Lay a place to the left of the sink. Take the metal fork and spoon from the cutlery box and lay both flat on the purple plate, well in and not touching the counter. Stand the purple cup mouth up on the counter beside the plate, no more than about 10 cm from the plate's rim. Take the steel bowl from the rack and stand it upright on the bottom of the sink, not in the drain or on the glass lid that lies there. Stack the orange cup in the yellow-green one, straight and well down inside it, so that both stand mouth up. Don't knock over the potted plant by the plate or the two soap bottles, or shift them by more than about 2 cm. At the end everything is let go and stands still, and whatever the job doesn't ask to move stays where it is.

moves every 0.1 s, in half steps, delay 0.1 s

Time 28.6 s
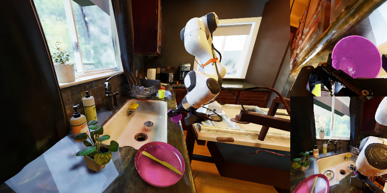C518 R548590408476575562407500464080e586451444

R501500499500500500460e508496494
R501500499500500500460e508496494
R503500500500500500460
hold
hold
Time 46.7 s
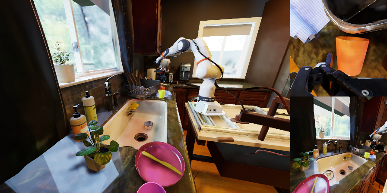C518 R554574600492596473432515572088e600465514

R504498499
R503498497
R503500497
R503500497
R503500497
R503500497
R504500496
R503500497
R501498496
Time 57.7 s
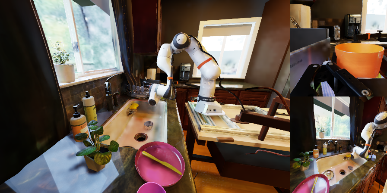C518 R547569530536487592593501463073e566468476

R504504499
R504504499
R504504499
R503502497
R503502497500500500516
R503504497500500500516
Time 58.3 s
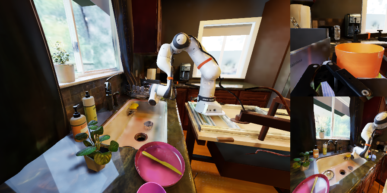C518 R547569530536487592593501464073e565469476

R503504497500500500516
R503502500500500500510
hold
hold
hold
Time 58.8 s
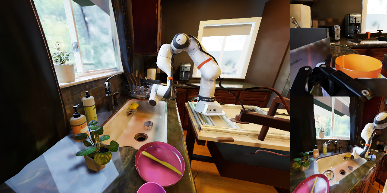C518 R547569530536487592593501464089e565469475

R496500487
R490502473
R479492444
R469480420
R459468424485502513500
R454454439472504526500
R456444477454506542494
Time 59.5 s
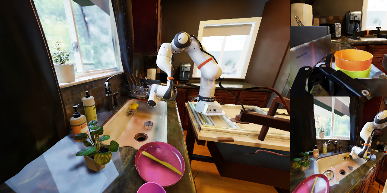C518 R543569520535491593594503465089e567467472

R461436509437508554494
R467428535428506561492
R477420544425504564500
R484418534425502561492
R489422520423500557500
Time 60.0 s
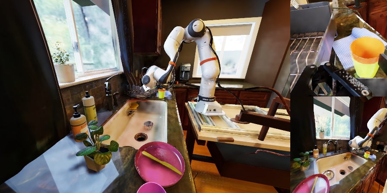C518 R533564520535542584586520454078e590448469

R491430495420500548490
R493440479417502540493
R499446496422512538487
R502454518426524540493
R513464579444542541490
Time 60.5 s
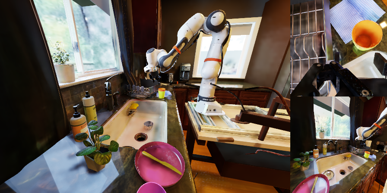C518 R529554519520587545574517435062e616439459

R519468627460558542495
R521472657471568542490
R520476667474574542500
R519478657474572544494
R514478647473572549500
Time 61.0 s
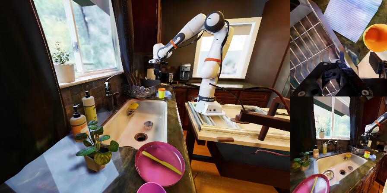C518 R535547541503599516533514407050e621438462

R512476631473566554500
R512472620474562558500
R499472619487560562500
R488474619503560564500
R467480618522558558500
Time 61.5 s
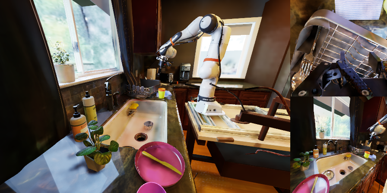C518 R537541566468594507481501402048e620439469

R453492613538556550500
R445508597542548537500
R443518579537538528500
R456524555529522514500
R461530546518510504500
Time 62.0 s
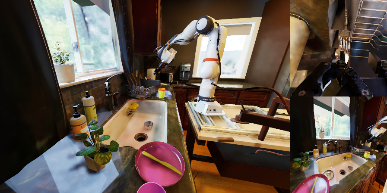C518 R530538585448575541445507417048e615440473

R460530547513502498500
R465520539510496498500
R472514529508494497500
R478508520507494496500
R483502514507494496500
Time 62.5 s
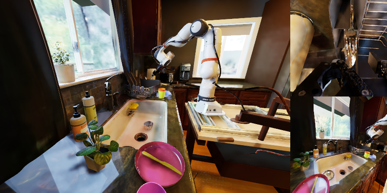C518 R527542590449572547440509421048e607443479

R485500510506492497500
R485500507506492497500
R487500507506494497500
R493502507
R499502504
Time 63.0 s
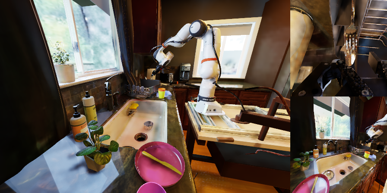C518 R525542591449572548442512420048e606443480

R501502504
hold
hold
hold
hold
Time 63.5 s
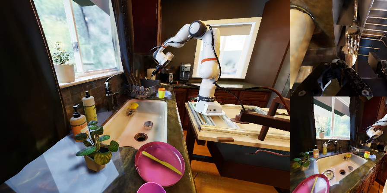C518 R525543592449572548442513419048e605444481

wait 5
R493516507501498499500
R486534517503498497500
R475546529
R468554539
R467552540
R470544540
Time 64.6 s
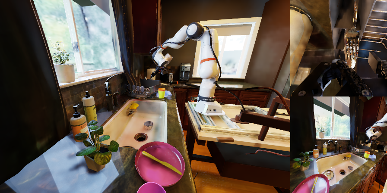C518 R522548593449572548443513419048e602446484

R478528532
R486514523
R492506514
R496500510
R497500509
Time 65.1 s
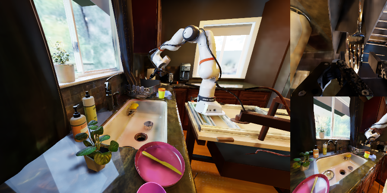C518 R519552597449572548443514419048e598449488

R499500507
R500502506
R499504504
hold
hold
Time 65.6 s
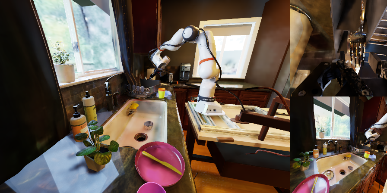C518 R519552598449572548443514419048e597449489

hold
hold
hold
hold
R501498499500500500460
R501500499500500500460
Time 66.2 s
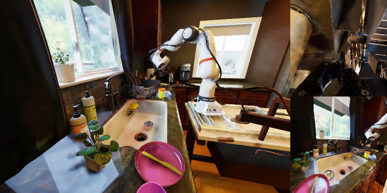C518 R518553598450572548443515419046e597450489

R501500499500498500460
R501500499500498500465
R500500500500500500474
R499500499500500500475
R499498499500500500475
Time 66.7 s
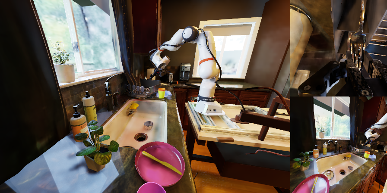C518 R519553598450572548443515419026e597450489

R499478499
R496456499
R494416500
R496384496
R498366484
R501362470493500504490
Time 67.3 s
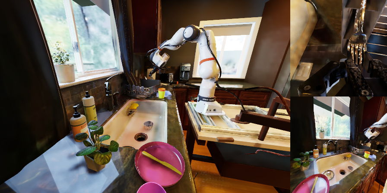C518 R516541602450570551444518420026e599448486

R499380435487500502490
R498398404483500497490
R490446352479500493490
R487486312476502491490
R487516285474502489490
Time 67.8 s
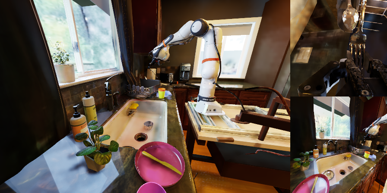C518 R511518593450571549444517419026e610442477

R490530277474502489490
R493530277476504488490
R497526284477504486490
R502524291480506483490
R505522299481506482490
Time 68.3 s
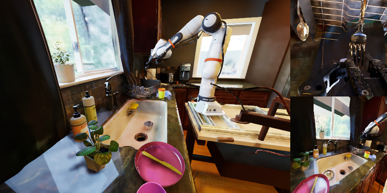C518 R501521555452579539447509416026e620438465

R508524305483508483490
R509524309484508482490
R511526310484508482490
R512528312486508483490
R513528313486508483490
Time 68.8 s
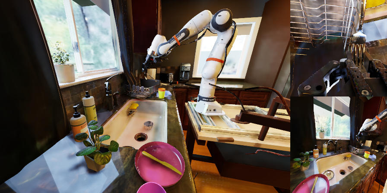C518 R495524517458586529449503414026e626438456

R515530314487510482490
R518532317487510482490
R516532319486510483490
R516532319486510483490
R515532320486510483490
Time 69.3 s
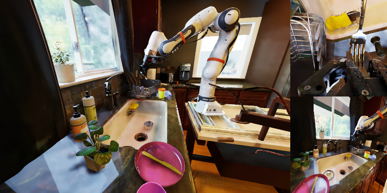C518 R492530480464591521449500414026e628438451

R514534322486510483490
R509538320484510482490
R509542320484510482490
R508546322483510481490
R511548322483510481490
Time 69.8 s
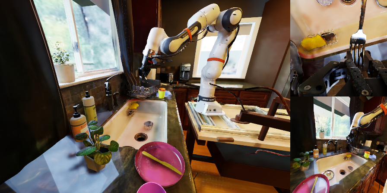C518 R493535444470595512450495414026e625438450

R511550322483510481490
R511550322485510480490
R511550322485510480490
R509550323487510479490
R507552326490510479490
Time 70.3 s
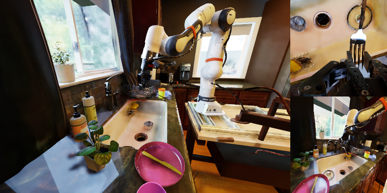C518 R495543408477597500449488415026e613440450

R504554329491508480490
R501556329493508482490
R500558327493508482490
R498558326493508482490
R498562326495508482490
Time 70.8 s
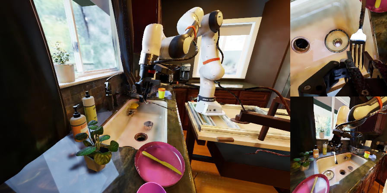C518 R496551372485598489448483416026e594446449

R495566329495508482490
R493582343498508484490
R487600360501508487490
R484620390504508490490
R481632413507508493490e433604414
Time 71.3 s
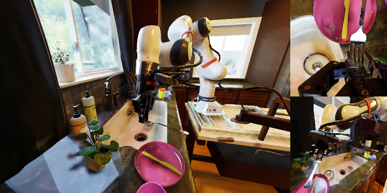C518 R498561340494598480447480418026e575460441

R481620442510508496490e452588426
R479602461511508500490
R483564478510506504490
R486538492510506504490
R489520503509506505490
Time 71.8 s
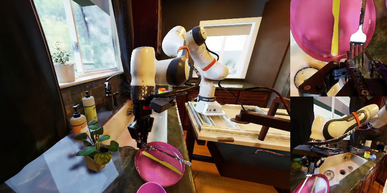C518 R496577329498598479445482418026e566473432

R492514509511506505490
R496514510511506505490
R499518510511506505490
R503516508510506504490
R503512506507504501490
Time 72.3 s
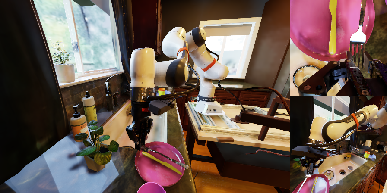C518 R495579329496598481444482419026e566474431

R503506506
R500502506
R499500507
R500498506
hold
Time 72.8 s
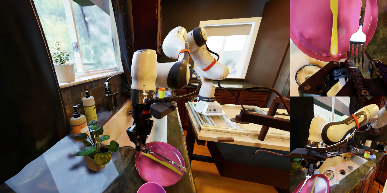C518 R495580329495599484443484419026e566474429

hold
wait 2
R503516500
R504534499501498501490
R507548498
R506558497
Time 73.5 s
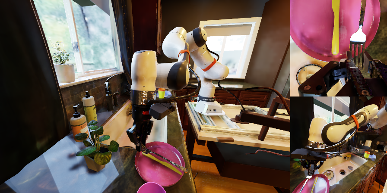C518 R495581330495599485443485419026e566475429

R503554494
R500546492
R496528490496502504490
R494516489496502504490
R494506489494502506490
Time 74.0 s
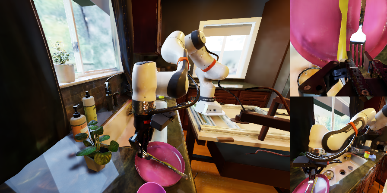C518 R496590331497599487444487418026e564478428

R493502487494500506490
R494502489494500506490
R494504489496500504490
R497504492
R500504494
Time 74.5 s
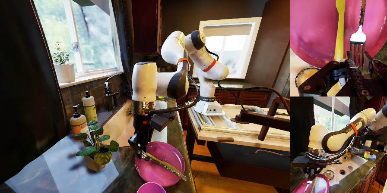C518 R496590330495599485444485419026e564479428

R501504499
hold
hold
hold
hold
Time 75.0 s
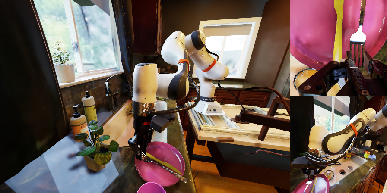C518 R495590329495599485444484419026e564479427

hold
R501498501500500500514
R501498501500500500514
R501498501500500500514
R501498501500500500507
hold
